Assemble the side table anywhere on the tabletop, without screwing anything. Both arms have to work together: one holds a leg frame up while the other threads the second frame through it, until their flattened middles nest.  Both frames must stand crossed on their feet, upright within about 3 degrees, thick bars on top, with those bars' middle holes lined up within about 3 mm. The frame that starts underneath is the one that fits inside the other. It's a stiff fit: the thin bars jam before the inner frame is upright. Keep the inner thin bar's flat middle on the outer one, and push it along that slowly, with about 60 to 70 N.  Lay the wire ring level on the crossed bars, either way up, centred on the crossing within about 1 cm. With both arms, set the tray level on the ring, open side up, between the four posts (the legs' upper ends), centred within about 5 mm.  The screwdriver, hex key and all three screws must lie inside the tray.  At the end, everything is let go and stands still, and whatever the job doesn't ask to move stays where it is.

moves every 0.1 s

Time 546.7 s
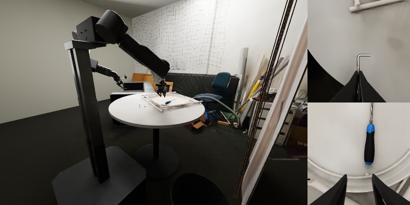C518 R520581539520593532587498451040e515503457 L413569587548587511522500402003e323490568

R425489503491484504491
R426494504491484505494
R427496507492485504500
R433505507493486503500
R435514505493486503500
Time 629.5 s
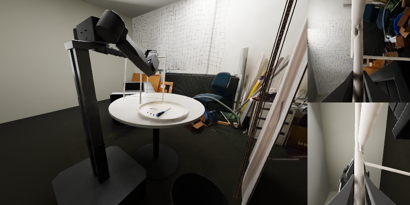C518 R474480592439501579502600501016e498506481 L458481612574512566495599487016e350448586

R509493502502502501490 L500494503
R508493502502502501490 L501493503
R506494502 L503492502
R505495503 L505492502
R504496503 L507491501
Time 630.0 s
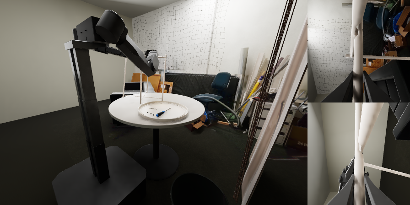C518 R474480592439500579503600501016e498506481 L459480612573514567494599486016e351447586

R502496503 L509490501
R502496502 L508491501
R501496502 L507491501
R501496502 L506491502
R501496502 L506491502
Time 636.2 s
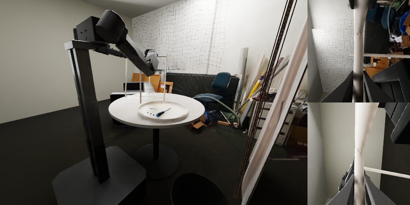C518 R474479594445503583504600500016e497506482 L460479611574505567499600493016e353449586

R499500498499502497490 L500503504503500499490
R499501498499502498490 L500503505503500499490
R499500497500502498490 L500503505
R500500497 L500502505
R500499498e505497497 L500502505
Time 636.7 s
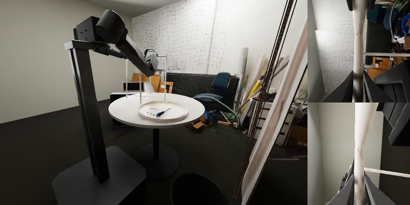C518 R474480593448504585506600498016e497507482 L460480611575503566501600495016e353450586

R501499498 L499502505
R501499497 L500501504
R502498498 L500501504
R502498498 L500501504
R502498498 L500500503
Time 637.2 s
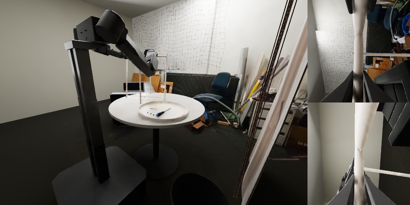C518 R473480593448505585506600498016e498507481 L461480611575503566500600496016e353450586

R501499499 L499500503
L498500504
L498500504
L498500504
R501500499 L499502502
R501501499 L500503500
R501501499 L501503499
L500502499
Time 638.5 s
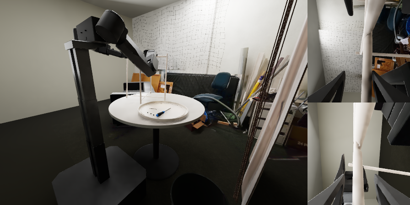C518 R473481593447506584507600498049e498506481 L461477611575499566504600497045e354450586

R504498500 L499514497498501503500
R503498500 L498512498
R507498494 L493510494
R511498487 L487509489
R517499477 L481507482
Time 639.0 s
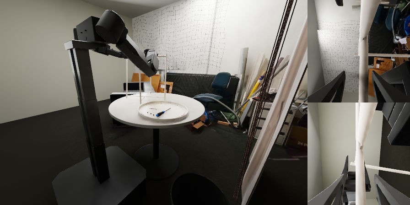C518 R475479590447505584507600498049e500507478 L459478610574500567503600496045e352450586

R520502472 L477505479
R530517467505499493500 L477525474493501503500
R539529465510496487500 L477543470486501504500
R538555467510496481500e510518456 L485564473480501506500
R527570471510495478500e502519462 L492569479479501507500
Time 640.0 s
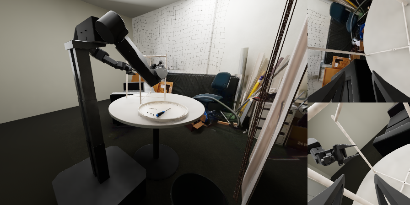C518 R488519558431507572559564550049e504519450 L449528592572547552489581442042e352466586

R494580473508493480500 L498569490480499507487
R493581475509493481500 L498571489480499507492
R491580477509493481500 L498570490480499507500
R490574482510494485500 L501569492481499507500
R485563487514493488500 L505566497484499505500
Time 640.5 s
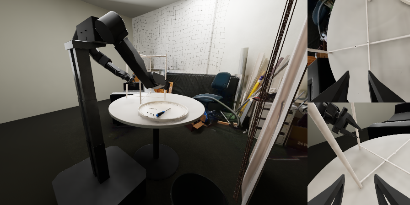C518 R485554546427524564568529567049e499524450 L448559584566569531481555418031e359477585

R480562486516492486500e509491504 L519561506490498503500
R473574477515487478500e513488501 L528559515495498503500
R465560484507486481500 L532547517
R463537502499492492500 L529536520
R475511515 L513521516501497501500
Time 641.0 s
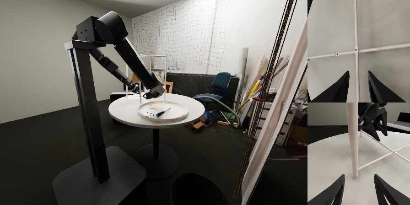C518 R475579544427527563565500576049e499523453 L461584587564574523479545413031e378491580

R479504509 L503509510
R494503501 L499501504
R500504498
R500504498
R500504498
R500503499 L498501501
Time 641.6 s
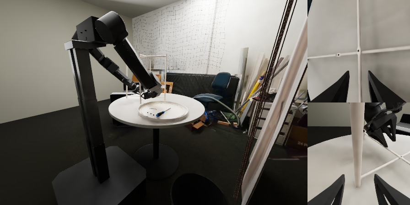C518 R471579545425526561564500577049e497524456 L462585588563574524480545413031e380493579

L498502501
L498502501
L498501501
hold
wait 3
R491503506 L503507500500499499505
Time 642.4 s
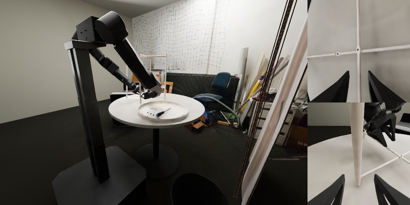C518 R471580545425527561563500577049e497524456 L462586588563574524480545413031e380493579

R484506511 L507514500500498499505
R484504510 L505514501
R480501512 L512511496
R485502511 L514507499
R486504510 L512509501
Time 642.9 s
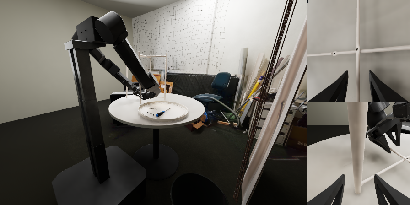C518 R466583549426528561564500577049e494524461 L464591590563573526483545412035e384497577

R487502510 L510508499
R489500509 L509506498
R490500508 L509504498
R490501507 L510503498
R489501507 L509504497
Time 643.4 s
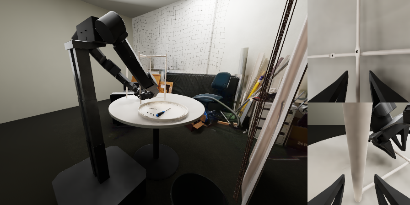C518 R463584551426528561564500577049e492524464 L465594591563574526483545413035e386498576

R489500508 L509505497
R492499506 L508503496
R494498504 L507501496
R496498503 L506500496
R496498502501500501460 L506500496500500499465
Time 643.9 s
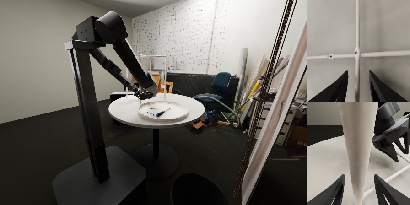C518 R461584553426528561564500577043e491524465 L466595592563574526483545413028e388499575

R496498502501500501460 L506500496500500499465
R496498503501500500464 L505500495499501499478
R497498503501500500484 L503500496499501500494
R497498503501500500485 L503500496500501500494
R497499502501500500485 L503500496500501500494
R497499503501500501485 L503500496
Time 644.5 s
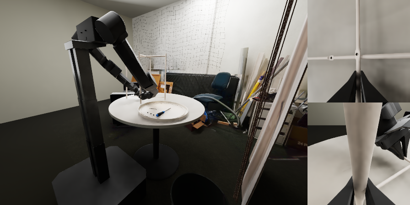C518 R461584553426527561563500577015e491524465 L467595591563573526484545412007e388499574

R498499502 L503500496
R497498503 L503500497
R497498503 L503500497
R497498503 L503500497
R497498503 L503499496
R497498503 L503500496
R497498503 L503500497
R497498503 L502500498
R497498503 L503500497
R498498502 L500500499
R499498501 L498500501
R500498501 L498501504
R501499500 L498501508
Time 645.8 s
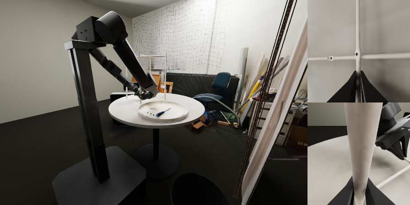C518 R461584553425527561563500577015e491524465 L467595591564573525483545412007e388499574

R500502497499500500490 L497498514501499500494
R500505494 L495496521503496500494
R499508491497499500490 L493494528505495501494
R500511488496499500490 L492493534505494500494
R499513487496499500490 L490492539506493500494
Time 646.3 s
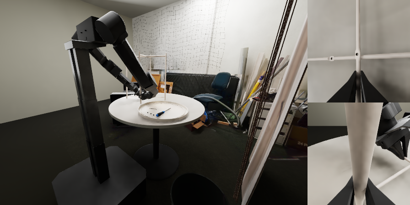C518 R461584553425527561563500577015e491524465 L467595593564573525483545412007e388499575

R499516484495499500490 L488489545507492501494
R499518481494499500490 L488487544507493501494
R498520479494499500490 L487486548508492500494
R497521478493499500490 L485484554509491500494
R495523476492498500490 L484482558510490500494
R495524475492498500490 L483481562510489500494
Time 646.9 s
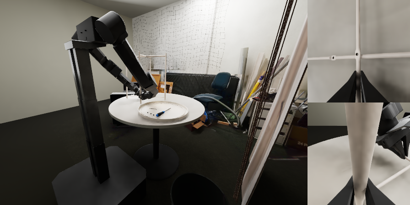C518 R461584553425527561563500577015e491524465 L467595593563573525483545412007e389499574

R495526473492499500490 L482480564510489500494
R495526473492499500490 L482480564510489500494
R495526473492499501490 L482480564511489500494
R496523476493499501490 L484482557509491500494
R496520479494499501490 L486485549508492500494
R497516483495499501490 L488488541507493500494
R498513487496499500490 L490491532505494500494
R498510490497500500490 L492494523504496500494
R499506494498500500490 L494496515502497500494
R500503496499500500490 L496499508501498500494
R501500499500500500490 L497500501500499500494
R502500498 L497499504
R501501497 L496499505
R501502497 L496499506
R501502497 L496499506
R501502496 L496499506
R501502497 L496499506
R503502497 L496499506
R502502497 L496499506
R502501498 L496499505
R501501498 L497499505
R500501498500500501537 L496499505501499500528
R500501498500500501537 L496499506501499500528
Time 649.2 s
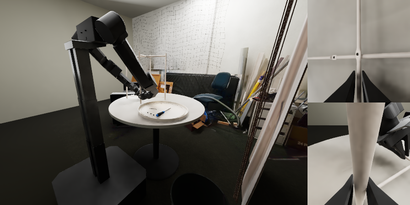C518 R461584553425527561563500578030e491524465 L467595594563573526484546413020e389499574

R501502499500500500532 L496499505500499500522
R500501499500500500512 L497500503500500500505
L497500503
L497500503
L497500503
R506499495 L492493500
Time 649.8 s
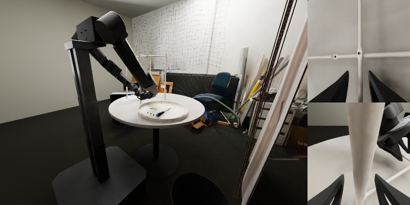C518 R461584552425527561563500578051e492524465 L466594595563573527484546413033e387499575

R511497490 L487487496
R523494482 L479472490500499498500
R529491478 L475462484500498496500
R541478484502507500500 L475451482499491488500
R548467491504512501500 L475446484500483481500
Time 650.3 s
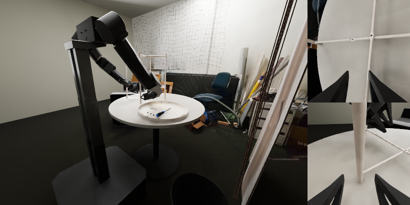C518 R471582544426530561564502577051e497524456 L454582595563568537496550414033e371493580

R552455507507519501500 L475454480499481478500
R550452519507523501500 L474466475498482480500
R544447526510524502500e495509478 L477467481499481480519
R543448525510524502500e493508484 L480462489501480478519
R544451521507523500500 L477463491500480479511
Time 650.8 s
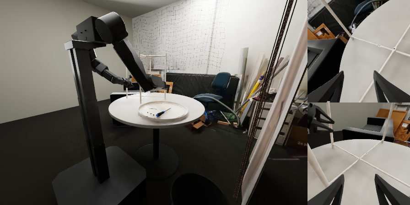C518 R496561553458522588590498543051e496528443 L438559593562538568552545427050e351500575

R549450520508525502500 L476466491500479479500
R544449522509523502500 L475464492500479479500
R539446526509523503500 L477465491499479479500
R536446527509523503500 L480463489499479478500
R538445526510523502500e491502521 L482464488499480477500
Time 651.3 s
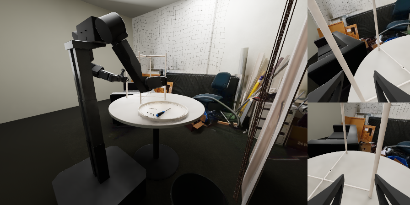C518 R521541562500514599600498500051e491531445 L422540593538515591589523459050e343510566

R537450532509520502500e500493531 L482464495500480477500
R535453540507516500500 L480465503500479478500
R521467547505508500500 L494478521500487485500
R509488546503502502500 L505503536496494493500
R505506526 L502502529501497499500
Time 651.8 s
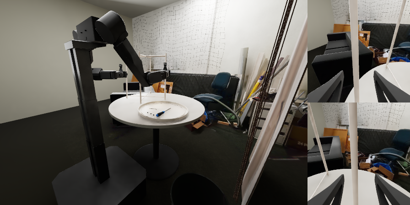C518 R534525579519504598598499481051e493525460 L417529601520507598598500480050e341521555

R501510511497500502500 L497503514500497500500e501506494
R497505503 L503502500e502506494
R496500503 L502504499
R497499503 L503506498
R497499503 L503505498
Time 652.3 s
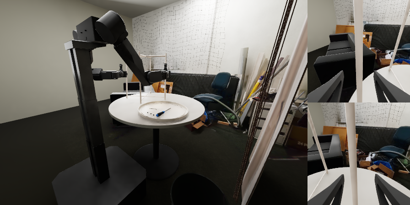C518 R534527580519506598598499481051e494524462 L416529603519505598598500481050e340521554

R497499503 L502503498
R497499503 L501503499
R497500502
hold
hold
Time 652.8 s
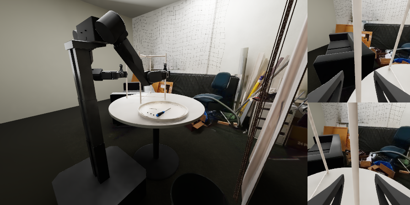C518 R533527581519506598598499481051e493524463 L417529603519506598598500481050e341522554

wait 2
R502501512 L502500512
R502501522 L503501521
R501499521 L500499520
R501495518 L501497518
R503501514 L505496517e505504498
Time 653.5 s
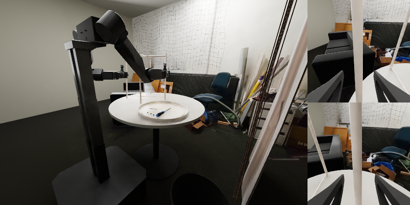C518 R534528588519506598598499481051e495519470 L418532609520508598598500480050e341522554

R503503514 L503496518e505505497
R501500514 L501498514
R501498509 L500500509
R502498506 L501498507
R502499506 L502496508
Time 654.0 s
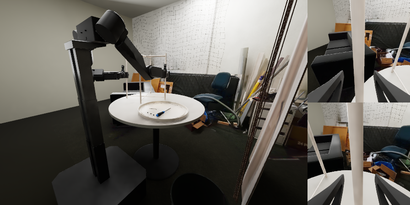C518 R534529592519507598598500481051e496514475 L419532614519508598598501481050e342523553

R502498509 L503495510
R501496510 L503495511
R501496510 L503495510
R501498506 L502496507
R501499503 L502495504
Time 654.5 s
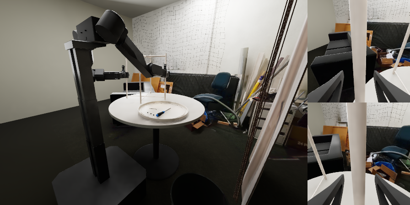C518 R534529596519507598598500481051e496511478 L419533617519508598598501481050e342523554

R501498500501500500460 L502495503500500499460
R501497500501500500460 L502495502500500499460
R501497501500500500461 L502493502501500499462
R501497500500501500482 L502493502501500499482
R502496500501501500486 L501494502501499499486
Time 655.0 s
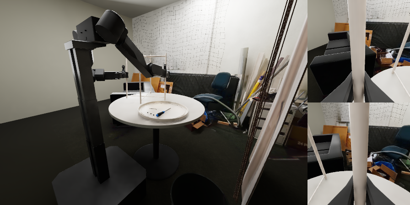C518 R534529596519507598598499481015e496510479 L420532617519508598598500481015e342523554

R502497500501500500486e504497499 L501494502501499499486
R502499499501500500486e504497499 L501496501501500499486
R502497499 L501496501
R502496500 L500497501
R502498500 L500497501
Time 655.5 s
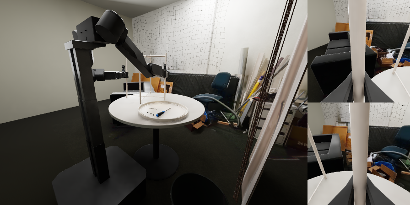C518 R534529596519507598598499481015e497510479 L419532618518508598598500481015e343523554

R502498500 L500497501
R501497500 L500498501
R501498500 L500498500
L500498500
L500498500
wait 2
R501493498498501500490 L501492500499500500490
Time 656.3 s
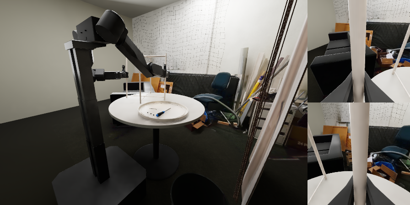C518 R534529596519508598598500481015e497510478 L419532618519508598598500481015e343522555

R501487497497501501490 L501486500497501500490
R501476493497502500490 L504476500496502501490
R503472489497503501490 L506469499496504501490
R505461484494505502490 L510460500493506502490
R506454481491506503490 L512452500490507502490
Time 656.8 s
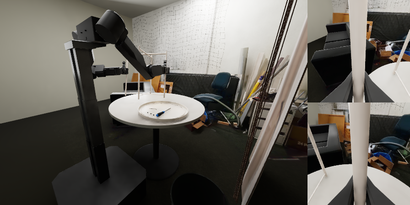C518 R534521592522525594597500477015e497514475 L420523619520525595598501479015e343512564

R506452479490506502490e505502490 L514451501489508502490
R506456478490506502490e508498493 L514457499488508503490e503463525
R506463477489506502490 L514465499487507503490e504468519
R504463480489506503490 L512469502488506503490
R503465481489505504490 L512468504488506504490
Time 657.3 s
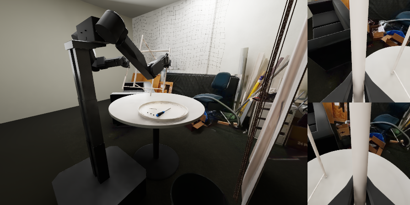C518 R537509581528552580594500467015e499512473 L427510618528553580594500467015e345494576

R504467481490506504490 L512470504489505504490
R504474481489506504490 L513478504489505505490
R504481480488506505490e511486502 L512485505488505506490
R504488480488506505490e512486501 L512491505487505506490
R503488481488505505490 L512495505487504507490
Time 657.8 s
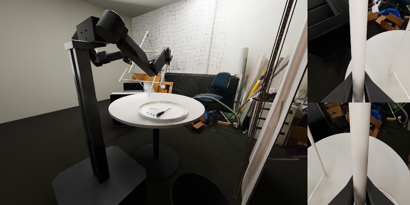C518 R539504570527574561590502457015e504506474 L433503618529573561590501456015e349482582

R503492480488506505490 L513502505486503508490
R505496479488506505490 L516506504486504508490e519474510
R504502479487506506490 L516512503486504508490e519474509
R503506480487506507490e545452474 L513513505488503510490
R504507479486505505490 L514520503486503510490
